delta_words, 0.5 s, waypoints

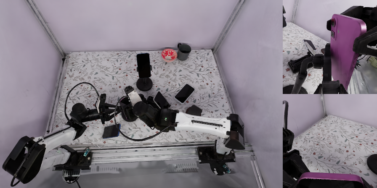R -64 705 333, -61 40 69, 77 8 63, 71. L -113 771 310, 97 2 23, 21 -42 -88, 24. Camera 971, 0 89 46, 100 -1 0

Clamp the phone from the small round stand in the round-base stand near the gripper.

R right 24 down 5 away 17 tipaway 2 cw 4 tipright 3 close 41 L left 15 down 12 near 2 tipnear 1 tipleft 1 close 24
